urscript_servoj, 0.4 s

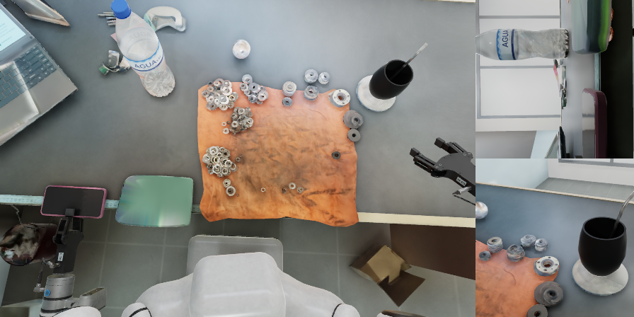R joints -11 76 -35 -98 -82 -92 147, 332 -419 124, 75 32 -57, 37 -93 -2, 62. L joints 46 -76 133 74 -35 80 -280, 185 411 8, 100 -3 0, 0 0 -100, 29. Camera 168 17 697, 23 -2 -97, 1 -100 2
servoj([-0.1944, 1.3218, -0.6041, -1.7043, -1.4362, -1.6064, 2.5636]) # right
rq_move(0) # right
servoj([0.7984, -1.3232, 2.3181, 1.2969, -0.6027, 1.3948, -4.8949]) # left
rq_move(137) # left

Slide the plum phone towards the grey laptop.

servoj([0.8012, -1.3195, 2.3181, 1.2978, -0.6027, 1.3886, -4.8958]) # left
rq_move(121) # left
